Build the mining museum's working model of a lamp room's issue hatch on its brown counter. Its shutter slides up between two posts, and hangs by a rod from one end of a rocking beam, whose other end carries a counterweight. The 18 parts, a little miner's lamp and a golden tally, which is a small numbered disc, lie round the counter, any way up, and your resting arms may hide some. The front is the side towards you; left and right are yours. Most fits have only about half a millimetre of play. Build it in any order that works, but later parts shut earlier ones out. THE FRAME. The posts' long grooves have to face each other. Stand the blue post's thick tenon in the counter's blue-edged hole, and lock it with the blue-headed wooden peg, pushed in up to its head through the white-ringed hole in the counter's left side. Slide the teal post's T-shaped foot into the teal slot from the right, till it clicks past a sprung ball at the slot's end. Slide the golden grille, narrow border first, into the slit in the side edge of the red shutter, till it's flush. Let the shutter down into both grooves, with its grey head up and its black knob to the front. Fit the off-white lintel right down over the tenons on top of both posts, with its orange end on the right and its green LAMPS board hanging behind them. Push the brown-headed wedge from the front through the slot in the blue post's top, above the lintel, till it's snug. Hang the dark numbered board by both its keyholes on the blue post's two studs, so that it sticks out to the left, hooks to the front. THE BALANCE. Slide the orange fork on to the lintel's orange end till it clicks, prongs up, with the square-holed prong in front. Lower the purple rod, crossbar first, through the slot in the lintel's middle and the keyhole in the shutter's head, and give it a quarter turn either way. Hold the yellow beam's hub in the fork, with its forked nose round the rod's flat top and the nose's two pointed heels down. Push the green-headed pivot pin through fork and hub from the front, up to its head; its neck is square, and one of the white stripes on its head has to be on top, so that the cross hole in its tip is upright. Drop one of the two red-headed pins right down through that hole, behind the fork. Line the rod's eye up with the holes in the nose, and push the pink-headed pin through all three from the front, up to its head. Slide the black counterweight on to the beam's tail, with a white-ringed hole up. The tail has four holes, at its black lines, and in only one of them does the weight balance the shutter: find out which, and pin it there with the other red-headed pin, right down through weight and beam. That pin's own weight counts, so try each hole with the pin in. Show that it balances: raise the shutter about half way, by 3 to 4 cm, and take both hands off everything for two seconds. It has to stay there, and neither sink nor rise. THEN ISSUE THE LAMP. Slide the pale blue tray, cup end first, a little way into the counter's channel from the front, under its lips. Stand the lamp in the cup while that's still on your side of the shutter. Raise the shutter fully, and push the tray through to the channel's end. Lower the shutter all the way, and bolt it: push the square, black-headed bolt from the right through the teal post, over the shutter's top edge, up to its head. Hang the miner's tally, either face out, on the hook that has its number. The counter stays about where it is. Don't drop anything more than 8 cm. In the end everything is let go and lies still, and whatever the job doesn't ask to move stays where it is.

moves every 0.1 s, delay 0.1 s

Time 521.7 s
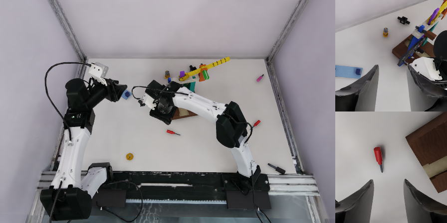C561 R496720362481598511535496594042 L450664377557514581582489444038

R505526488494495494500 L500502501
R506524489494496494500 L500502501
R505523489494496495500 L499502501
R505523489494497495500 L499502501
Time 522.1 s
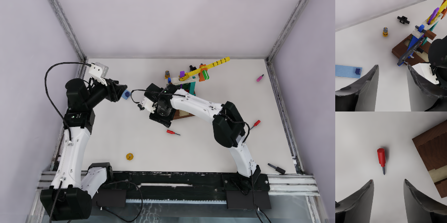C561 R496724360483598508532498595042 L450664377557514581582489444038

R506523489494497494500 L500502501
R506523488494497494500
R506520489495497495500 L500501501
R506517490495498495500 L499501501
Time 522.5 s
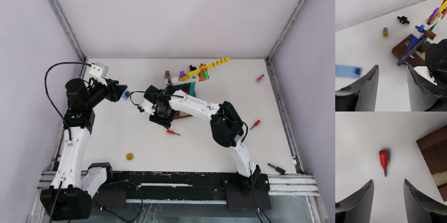C561 R496727359484599506531500595042 L450664377557514581582489444038

R506514492496498496500 L499501501
R505513493496498496500
R505513493496498496500
R505513493496498496500
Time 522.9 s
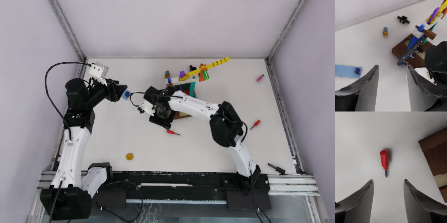C561 R496728359485599505530500595042 L450664377557515581582489444038

R505511493496499496500
R505508494497499497500
R505503495
R504500497
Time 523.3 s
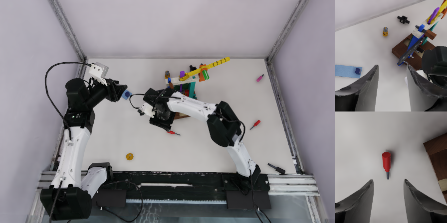C561 R496731357487599502529502596042 L450665377557515581582489444038

R502499498
R501498499
R500498500
R500498500
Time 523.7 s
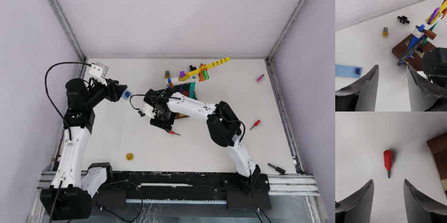C561 R497731357488599501529503596042 L450665377557515581582489444038

R500498500
R500498501
R500498501
R500498501
R499498501
R499498501
R500498501
R499498501
R499498501
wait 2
R496508503501500502500
R492515505502500503500
R492518505502500503500
R493521504
R495523502
R496524501
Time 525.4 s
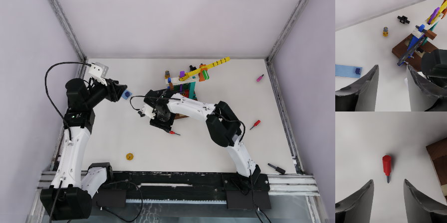C561 R496734358486599502528502596042 L450665377557515581582489444038

R497524500500500499500
R497521501
R498520500
R499520499
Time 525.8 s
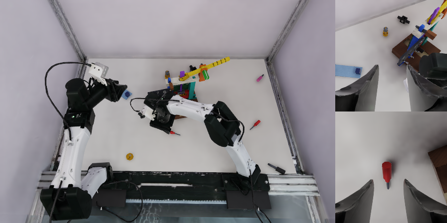C561 R496737358486599503528502596042 L450665377557515581582489444038

R500521499499500498500
R500520498
R500518499
R500515499
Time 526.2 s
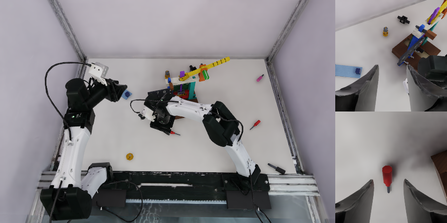C561 R496740357487599502528502596042 L450665377557515581582489444038

R500513500
R500513500
R500513499
R501512499
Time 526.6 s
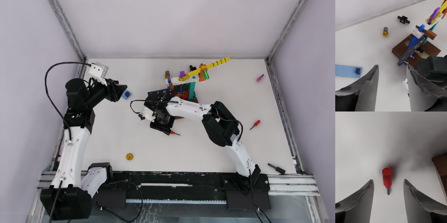C561 R496741357487599502528502596042 L450665378557515581582489444038

R500508499
R499502500
R499499501
R499498501
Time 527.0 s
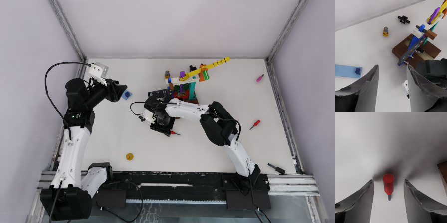C561 R496744357488599501528502596042 L450665378557515581582489444038

R500498501
R500498501
R500498501
R500498501
R500498501
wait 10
R500499500500500500460
R500499500500500500460
R500499501500500500472
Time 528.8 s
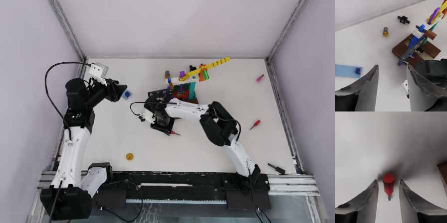C561 R496744357488599501528502596013 L450665378557515581582489444038

R499499501500500500488
R499499501500500500488
R499500500500500500488
hold
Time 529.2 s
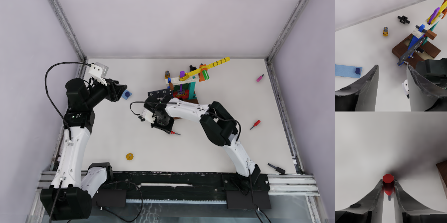C561 R496743357488599501528502596013 L450665378557515581582489444038

R501502500
R501502500
R501502500
R500502499
R500502499
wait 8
R501491501
R503482501501501498490
R498464511506503503490
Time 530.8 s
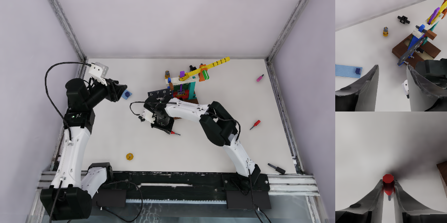C561 R496743357489599501528503596013 L450665378557515581582489444038

R493450520512505508490
R496442527517509512490
R498433531521511516490
R501428535524513520490
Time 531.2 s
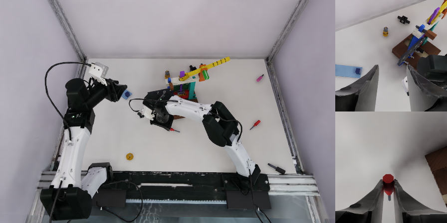C561 R495736360486599507531497595013 L450665378557515581582489444038

R506432536525514520490
R509438534524515519490
R509441533524515519490
R511441530524515520490
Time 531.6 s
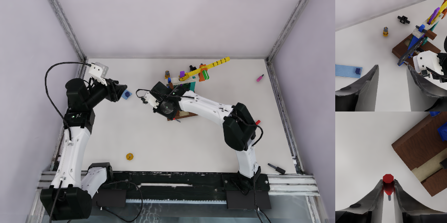C561 R496718368473592529543485589013 L450665378557515581582489444038

R513438529524516521490
R515434528525516522490
R515432528525517522490
R518433525524517523490
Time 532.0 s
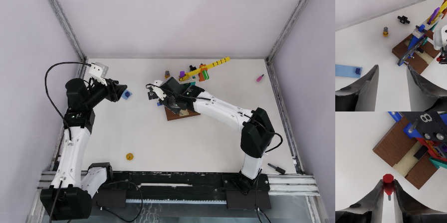C561 R501705373465580549556477579013 L450665378557515581582489444038

R520434523524517523490
R524435520523517523490
R526434519523517524490
R527434518523517525490
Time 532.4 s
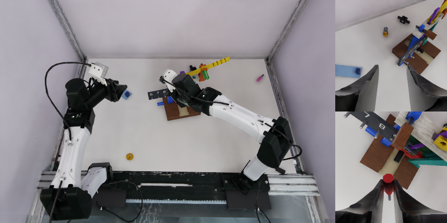C561 R508688378460561568572474565013 L450665378557515581582489444038

R529434516523517525490
R530436515523517525490
R531436513522517526490
R533437513522516527490
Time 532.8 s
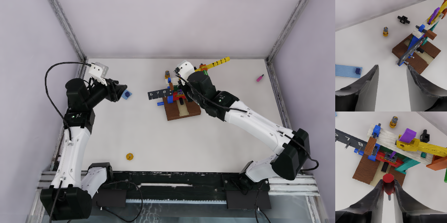C561 R516674380461541582584479550013 L450665378557515581582489444038

R534437512522516527490
R533437512523514528490
R532437512523512528490
R528445523521510525490
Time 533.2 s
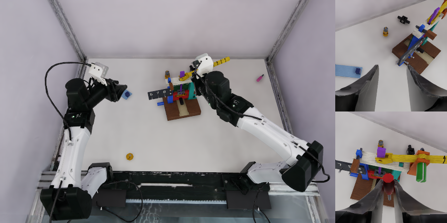C561 R523663383465522591592488538013 L450665378557515581582489444038

R526452533519509521490
R517463529515506516490
R507477533511502511490
R499485536508499508490
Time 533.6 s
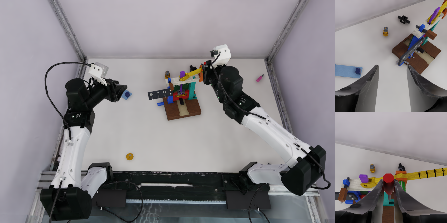C561 R532654391474506596596498526013 L450665378557515581582489444038

R498487544508499506490
R499481535509499506490
R501478531510499506490
R503475527511500507490
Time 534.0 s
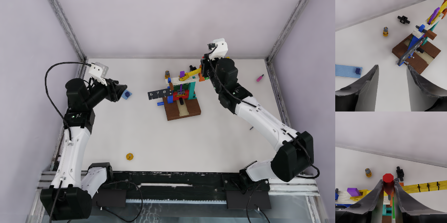C561 R532659404475508596597499525013 L450665378557515581582489444038

R505474529511501507490
R506478527510501506490
R504479519509500505490
R502480511509500505490
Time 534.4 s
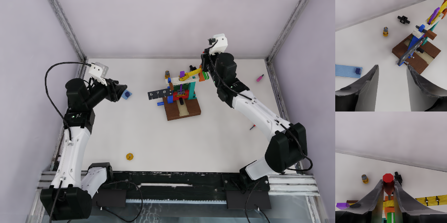C561 R534660412476507597597500524013 L450665378557515581582489444038

R501480506509500505490
R501482505509500505490
R502486504507500504490
R502491504506500503490
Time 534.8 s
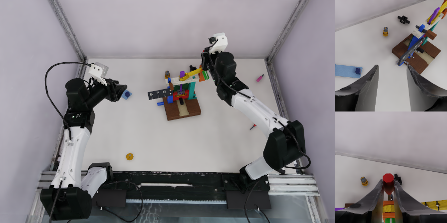C561 R534660413476505597597500524013 L450665378557515581582489444038

R503495504505500503490
R503497504505500503490
R503498504505500503490
R503497503505500502490
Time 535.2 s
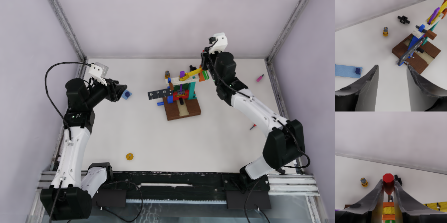C561 R534661414476505597597500524013 L450665378557515581582489444038

R503495502505500502490
R503493502505500503490
R503493502505500503490
R503493502505500503490
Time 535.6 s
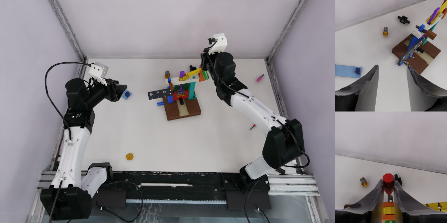C561 R534662414476504597597500524013 L450665378557515581582489444038

R502493501504500502490
R501492500504500502490
R500492500503500502490
R500495499
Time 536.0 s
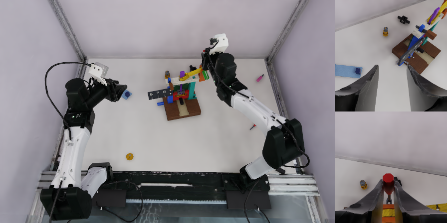C561 R534661415476501597597501524013 L450665378557515581582489444038

R500497499
hold
hold
hold
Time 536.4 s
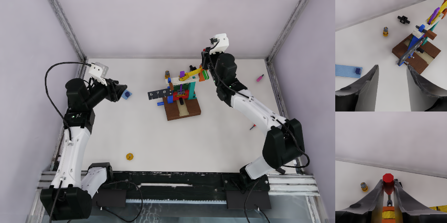C561 R534660415476500597597502524013 L450665378557515581582489444038

R500503499
R500505499
R500507498500499499490
R500506498
R499502498
R500498499
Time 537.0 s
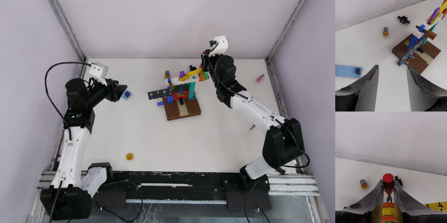C561 R534664415476502597597501524013 L450665378557515581582489444038

R500495499
R500495499
R500496499
R500496499
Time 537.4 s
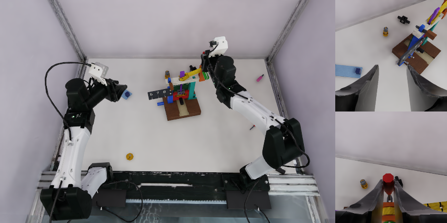C561 R534663415476501597597502524013 L450665378557515581582489444038

R500496499
R500497499
R501497499
R500497499
R500498499
R501498499
R501498499
R500498499
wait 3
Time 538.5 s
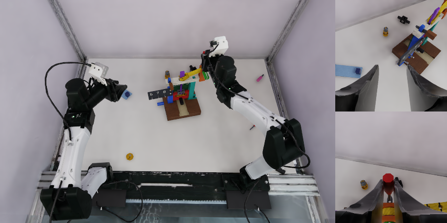C561 R534663414475500597597501525013 L450665378557515581582489444038

hold
R499501500
R498502499
R498503499
R498504499
R498504500
R498504500
R499503500
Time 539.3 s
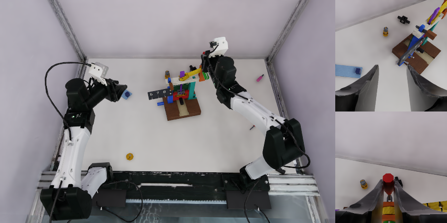C561 R534663414475500597597501525013 L450665378557515581582489444038

R499503500
R499503500
R498502500
R498502500
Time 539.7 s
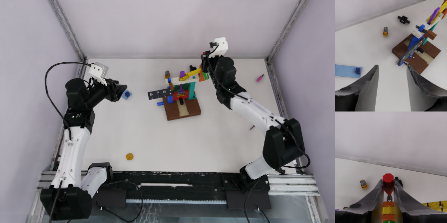C561 R534664414475500597597501525013 L450665378557515581582489444038

R499502500
hold
R499502501
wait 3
R500501501
R500501501501501500490
R500503501
R500504501
R500509501
R500512501
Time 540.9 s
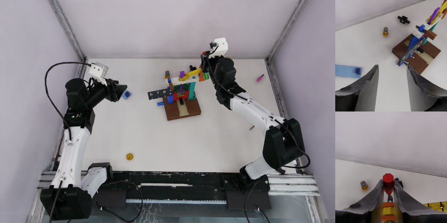C561 R534664414475498597597501525013 L450665378557515581582489444038

R500511501
R500512502
R500513502
R500513502
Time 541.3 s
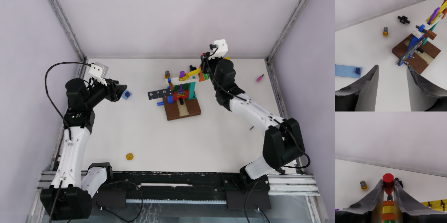C561 R534665414476498597597502524013 L450665378557515581582489444038

R500516502
R500516503
R499516503
R499517503
